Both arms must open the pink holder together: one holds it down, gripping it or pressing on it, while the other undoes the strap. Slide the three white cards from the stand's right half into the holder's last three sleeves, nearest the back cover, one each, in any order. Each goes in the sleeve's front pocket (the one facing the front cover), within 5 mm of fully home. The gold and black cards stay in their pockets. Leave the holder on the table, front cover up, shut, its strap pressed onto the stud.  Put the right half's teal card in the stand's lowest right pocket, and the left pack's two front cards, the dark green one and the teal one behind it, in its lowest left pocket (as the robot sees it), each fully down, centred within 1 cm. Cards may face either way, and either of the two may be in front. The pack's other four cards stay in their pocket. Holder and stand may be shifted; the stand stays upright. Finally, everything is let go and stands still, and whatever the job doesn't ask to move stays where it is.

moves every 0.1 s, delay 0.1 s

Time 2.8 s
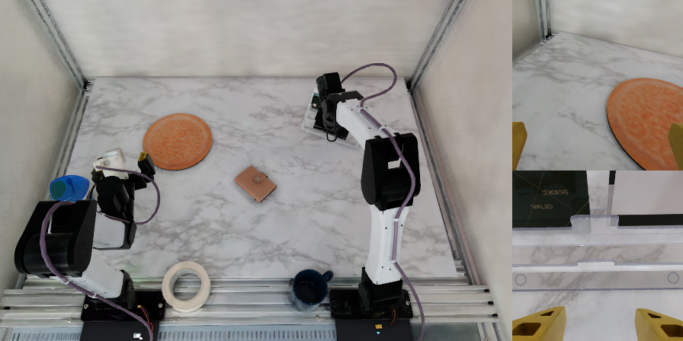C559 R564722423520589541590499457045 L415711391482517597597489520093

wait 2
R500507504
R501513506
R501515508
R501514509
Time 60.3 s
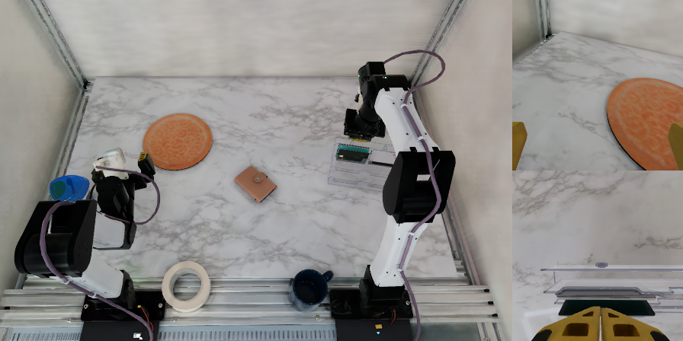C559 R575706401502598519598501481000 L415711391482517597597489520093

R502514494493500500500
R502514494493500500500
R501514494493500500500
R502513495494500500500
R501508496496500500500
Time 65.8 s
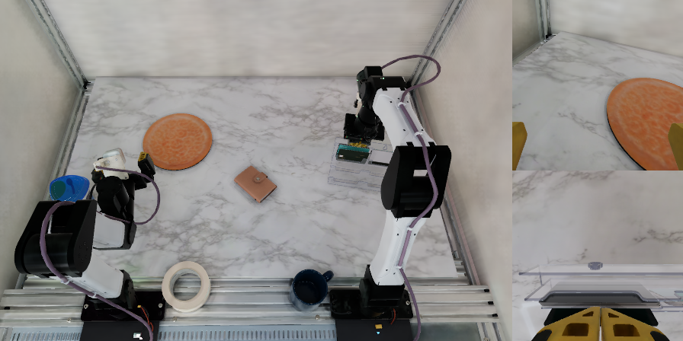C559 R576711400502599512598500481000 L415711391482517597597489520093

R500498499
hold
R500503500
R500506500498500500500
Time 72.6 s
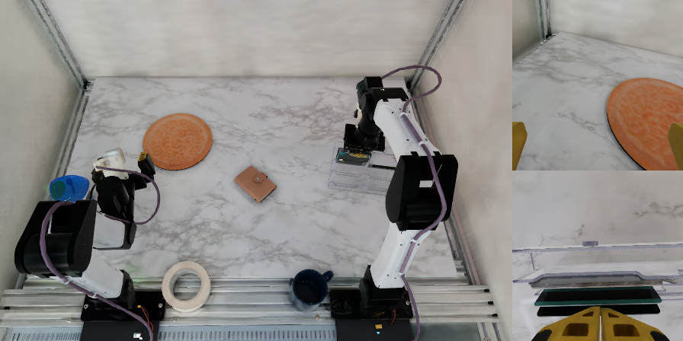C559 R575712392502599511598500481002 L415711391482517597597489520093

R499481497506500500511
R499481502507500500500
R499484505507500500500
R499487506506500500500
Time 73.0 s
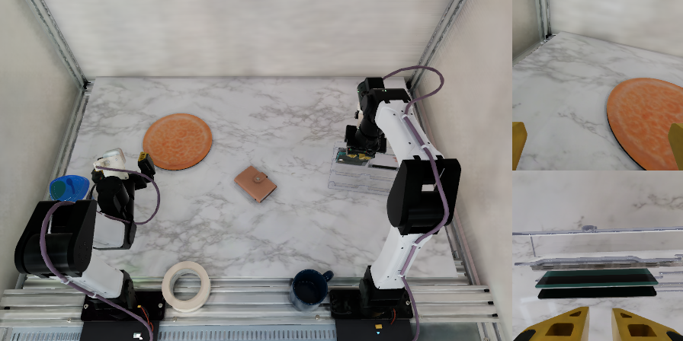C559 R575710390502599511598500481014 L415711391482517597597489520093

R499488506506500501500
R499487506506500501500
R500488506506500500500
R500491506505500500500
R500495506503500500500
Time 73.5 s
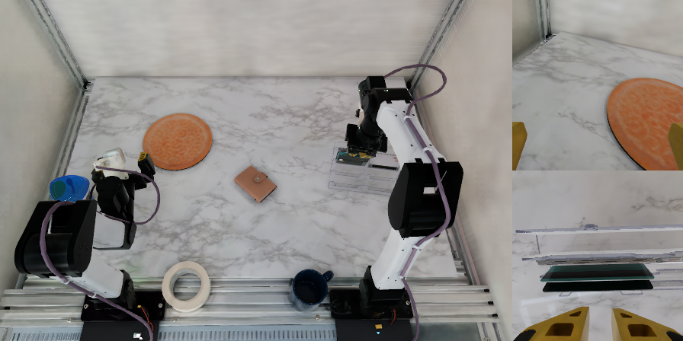C559 R575708390502599514598500481014 L415711391482517597597489520093

R500499506
R500499505
R500499505
R500499504
R500499504
R500500504
R500500503
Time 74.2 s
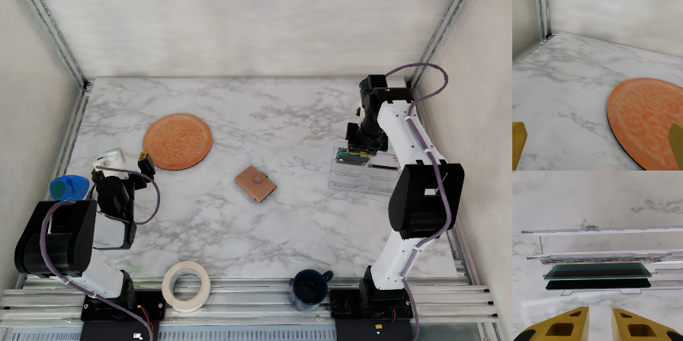C559 R575707390502599515598501481014 L415711391482517597597489520093

R500502502
R500503501
R500503500
R500503500
R500503500
R500503500
R500503500
R500503500
R500502500
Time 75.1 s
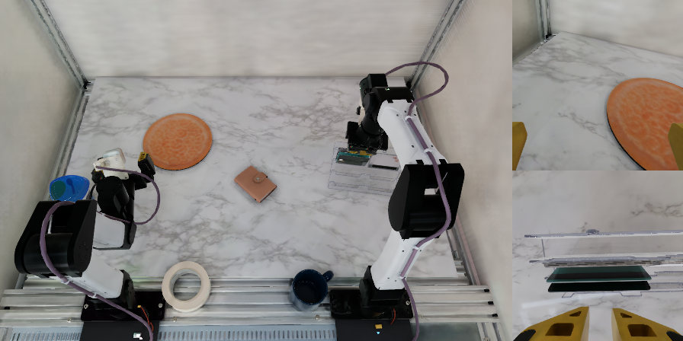C559 R575707391502599516598501481014 L415711391482517597597489520093

hold
hold
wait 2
R500500500500492499500
R500500500499484498500
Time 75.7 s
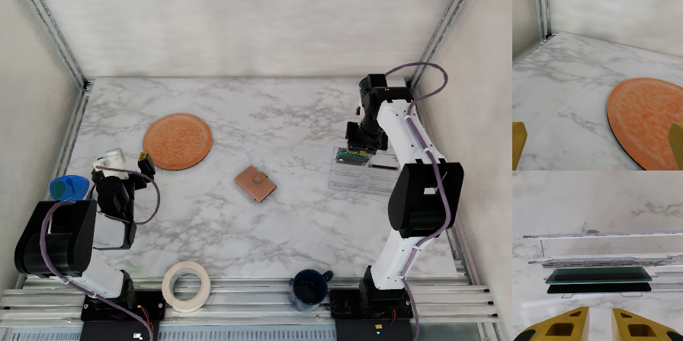C559 R575707391502599515598501481014 L415711391482517597597489520093

R500500500499477497500
R500500500499473497500
R500499500499471497500
R500499500498470497500
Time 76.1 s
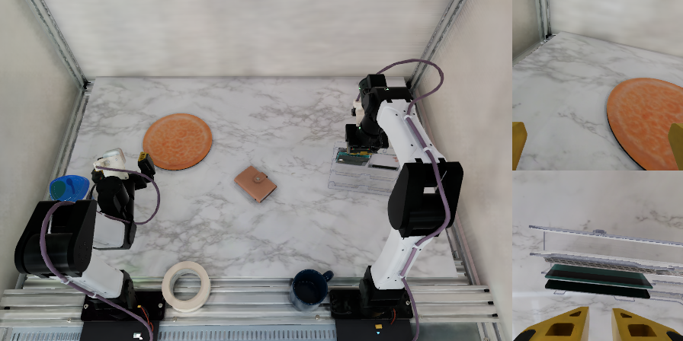C559 R574707391502599515600498499014 L415711391482517597597489520093

R499499500498470497500
R499499499498470497500
R499500498498469497500
R499499498497469498500
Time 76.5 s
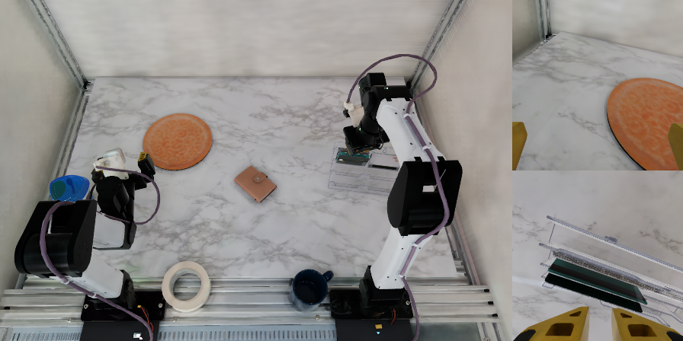C559 R574707392502599515596494526014 L415711391482517597597489520093

R499499497497469498500
R499500496496469498500
R499500494496469498500
R499500494495469498500
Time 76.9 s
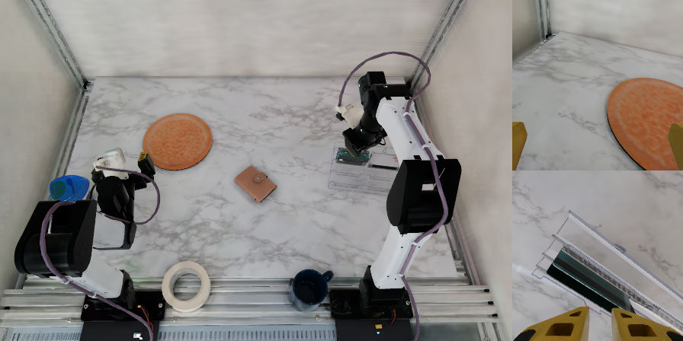C559 R574707392501599515585491552014 L415711391482517597597489520093

R499500493495469498500
R499500493495470498500
R499501492495470498505
R499501492495470498505
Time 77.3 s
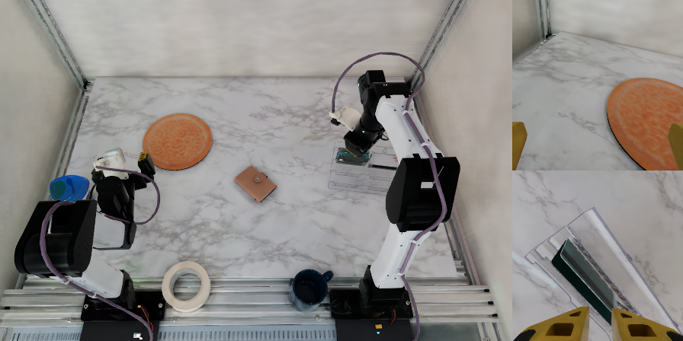C559 R575708393501599514568489573015 L415711391482517597597489520093

R499501492495469497500
R499501492495469497500
R499501492495469497500
R499501492494469497500
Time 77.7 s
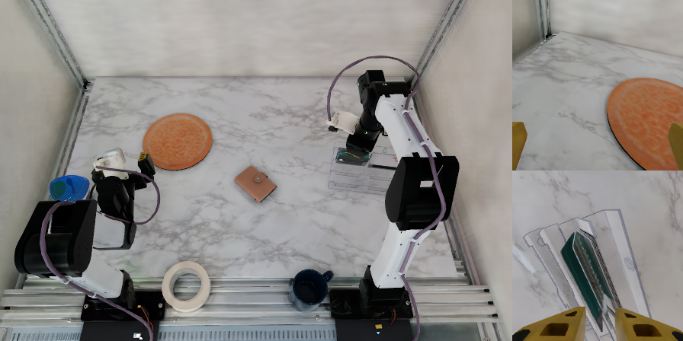C559 R575708392501599513545488588018 L415711391482517597597489520093

R499504492494474498500
R499506492495478498500
R499506491495484499500
R499505491495489499500
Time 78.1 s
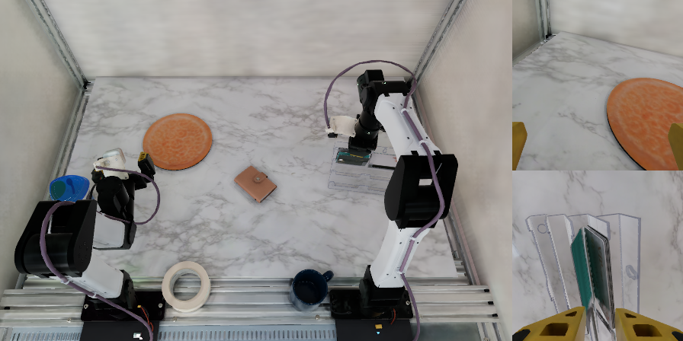C559 R575708393501599512524488596018 L415711391482517597597489520093

R499505491495493500500
R499505491496495500500
R499504491496497500500
R499504491496497500500
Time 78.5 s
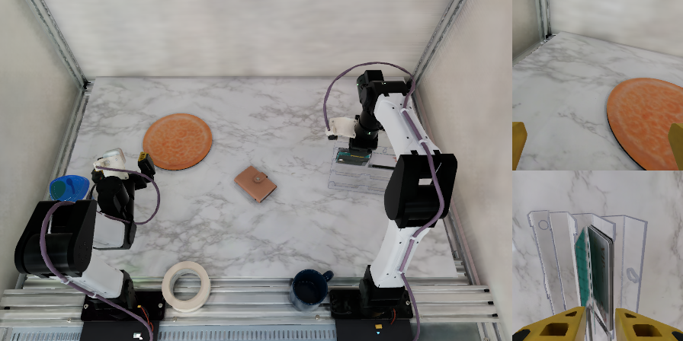C559 R575709393501599511519489598018 L415711391482517597597489520093

R499504491496498500500
R499504491496498500500
R499503492496499500500
R499503494
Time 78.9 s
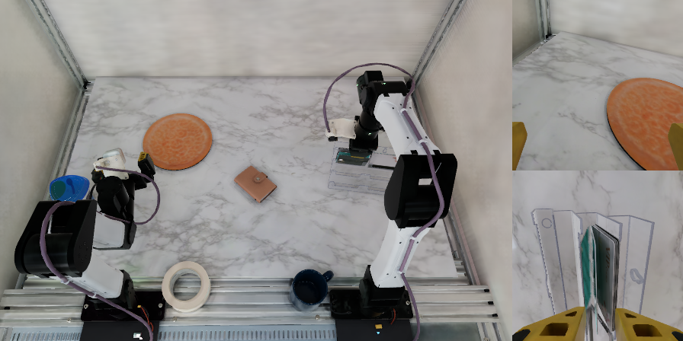C559 R575709392501600510517490598018 L415711391482517597597489520093

R499502496
R500502498
R500501499
hold
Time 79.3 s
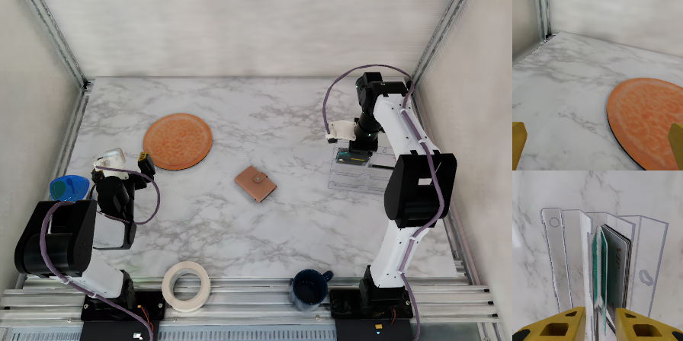C559 R575710390501600507516492598018 L415711391482517597597489520093

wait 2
R500504501
R499508501498501501500
R499510501497501501500
R499508502
R499505502
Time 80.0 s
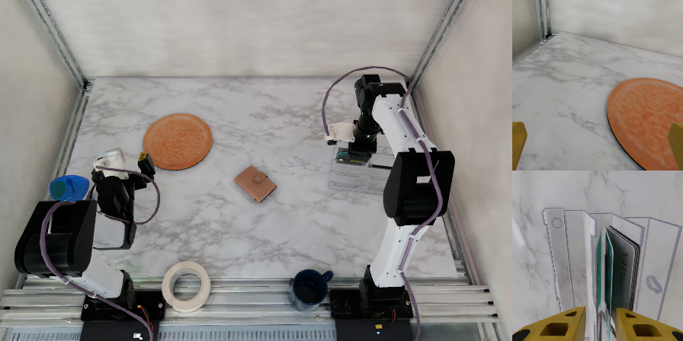C559 R575712390501600504516496599018 L415711391482517597597489520093

R499504503500501501500
R498506503499500501500
R498507503
R498505503
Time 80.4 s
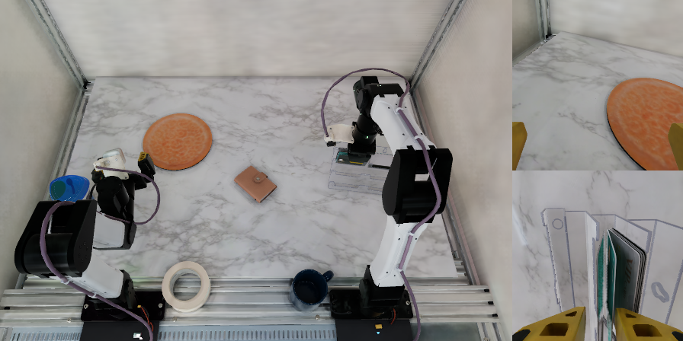C559 R575714390501600502516498599018 L415711391482517597597489520093

R499502503
R499502503
R499502504
R499502504
R499502503
R499502503
R499502503
R499502504
R499502504
R499501503
R499501503
R499501502
R499501502
R499501501500501500482
R499501500499501500482
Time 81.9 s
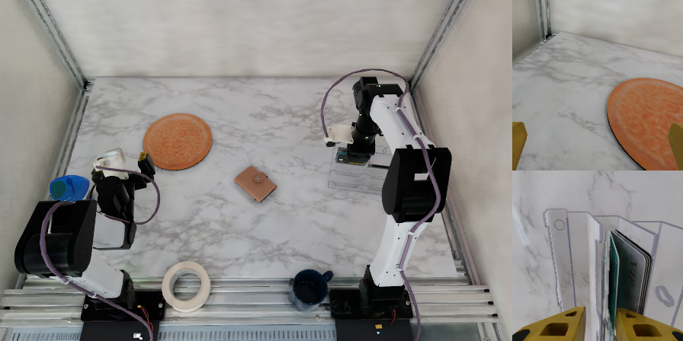C559 R575715390500600502516497599012 L415711391482517597597489520093

R500501497498501500495
R500500497
R500500497
R500500497
R500500497
R500500497
R500500497
R500500497
R500500497
R500500497
R500500497
R500500497
R500494497501500500500
R500487497503500500500
R500478496503500500500
R500469494504500500500
R497464485502500500500
R495460476500500500500
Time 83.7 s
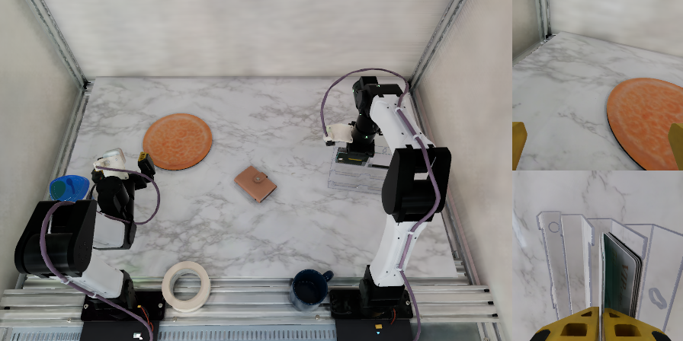C559 R575715391500600503516497599001 L415711391482517597597489520093

R495468471499501500500
R495476469498501500500
R497485471497501500500
R499493474496502500500
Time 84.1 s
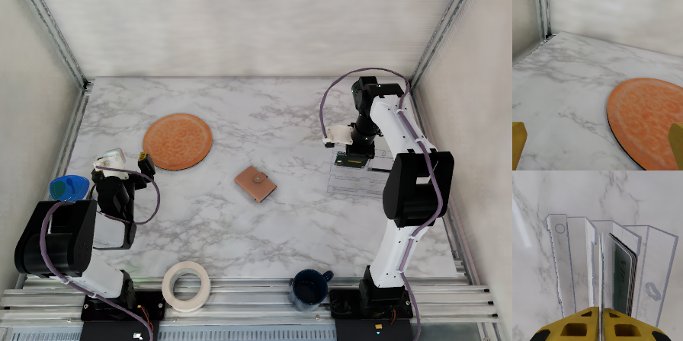C559 R573712386499600501514499599001 L415711391482517597597489520093

R500495480497502499500
R500494484
R500492488
R500494489500502499500
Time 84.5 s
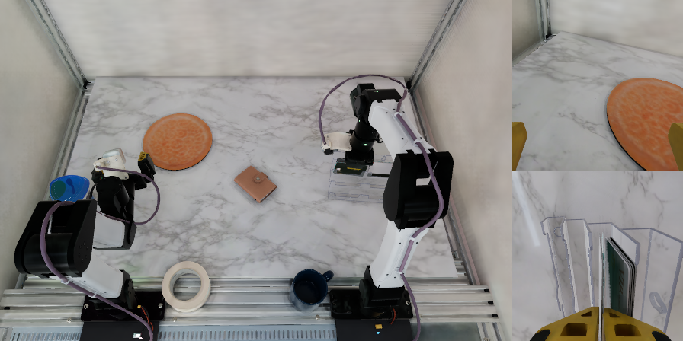C559 R572715383498600497514503599001 L415711391482517597597489520093

R500497489
R500500488498502499500
R500502488498502499500
R500501488497502499500
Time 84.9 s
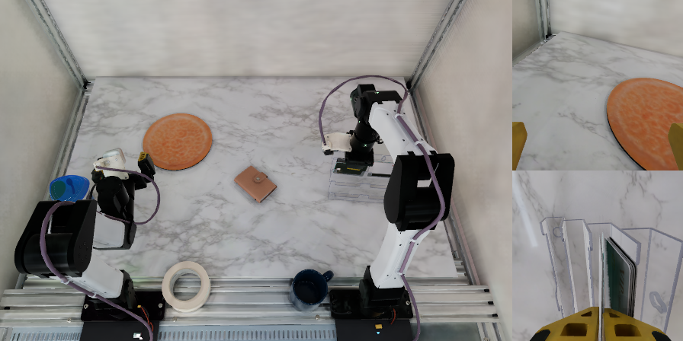C559 R572715383498600498514502599001 L415711391482517597597489520093

R500501488497502499500
R500501488497502499500
R500501488496502499500
R500501488496502499500
R500501488496502499500
R500501488496502499500
R500501488496502499500
R500497494499500499500
R500494500501499499500
R500484500502497499500
R500475501503497499500
R500463501504497499500
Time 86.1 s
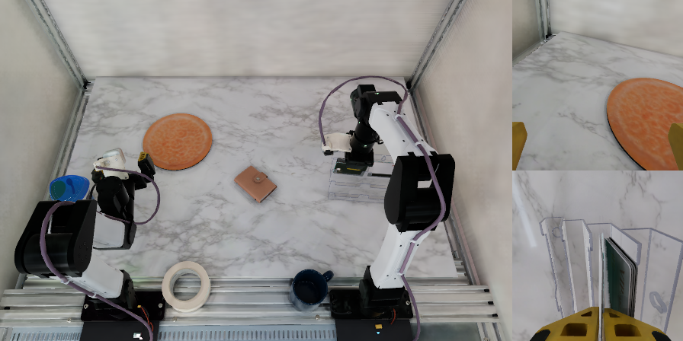C559 R572714383498600499514501599001 L415711391482517597597489520093

R501452499504497498500
R501460496502498498500
R502471492
R502481490
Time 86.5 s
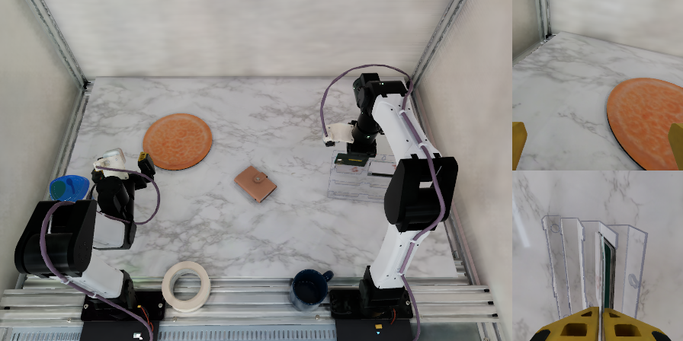C559 R572707386498600503512497599001 L415711391482517597597489520093

R502484490
R502484493
R502484494
R503485495
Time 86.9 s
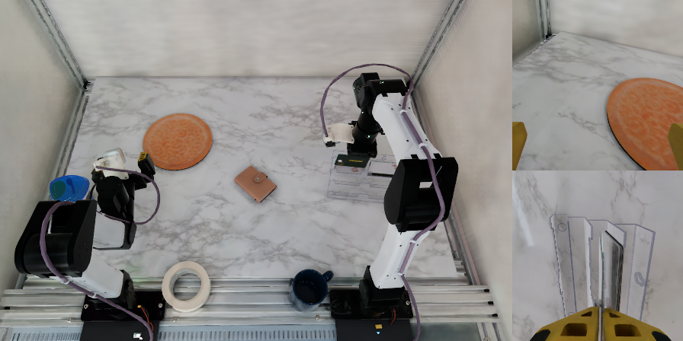C559 R572706384498600501512499599001 L415711391482517597597489520093

R503488496
R503490497
R503491499503500498500
R502493501503500499500
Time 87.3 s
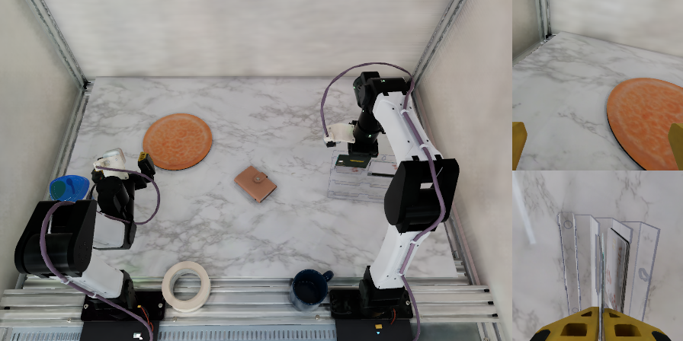C559 R572704383499600500511500599001 L415711391482517597597489520093

R502496502
R501500502
hold
hold
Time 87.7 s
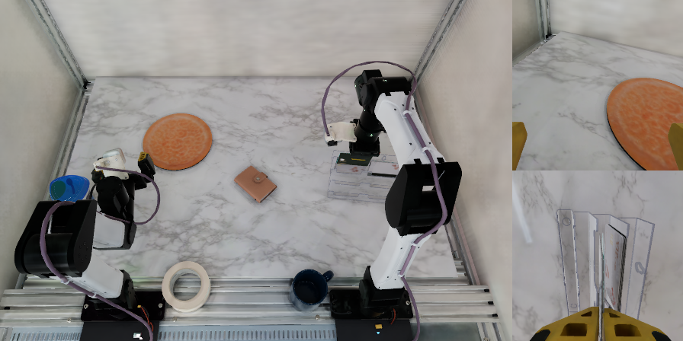C559 R572702383499600502511498599001 L415711391482517597597489520093

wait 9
R499502489498501500500
R498502478496501500500
R497506471495501501500
R496507471495502501500
R496514480496502501500
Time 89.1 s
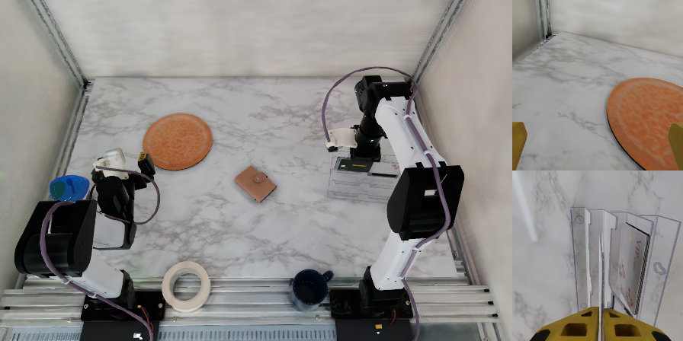C559 R572703378500600499511501599001 L415711391482517597597489520093

R495519489497502501500
R495521496498502501500
R495514499
R495512500
